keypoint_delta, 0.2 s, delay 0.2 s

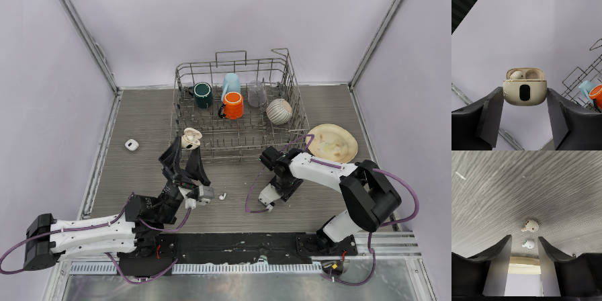R 218 906 400, 15 98 11, -72 3 69, 36. L -113 567 353, 47 -51 72, 67 73 9, 54. Camera 941, -2 86 51, 100 3 0

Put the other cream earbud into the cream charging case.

R501502504498502500491499506 L500500500493492499508508501
